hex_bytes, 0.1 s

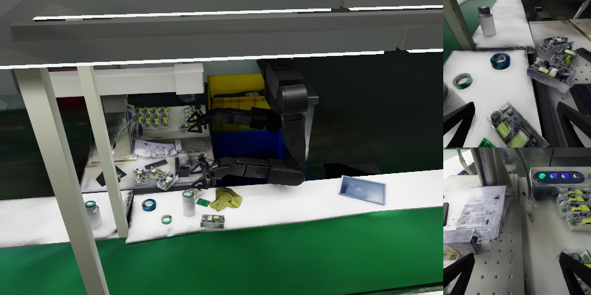R -179 1121 1857, -93 35 -10, -10 1 99, 99. L -134 1130 1395, -92 37 -10, -10 3 99, 99. Camera 1210, 0 56 83, 100 0 0

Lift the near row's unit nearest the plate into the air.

7EA8417E87FD79980440F8048117E77A27EA82720E
